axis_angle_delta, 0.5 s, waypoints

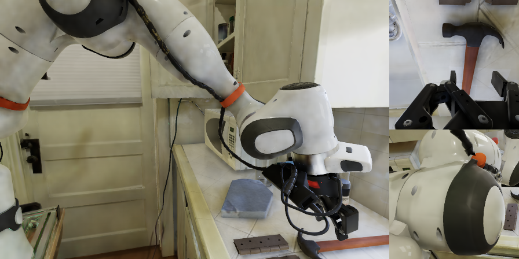R 697 -319 57, 33 -10 -94, 33 94 2, 60. Camera 236 -530 366, 44 88 -19, 89 -45 0

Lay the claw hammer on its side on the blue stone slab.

position: 0.3 0.0 -2.5; rotation: -0.36 -0.92 -0.18 2.9; gripper: 6.0
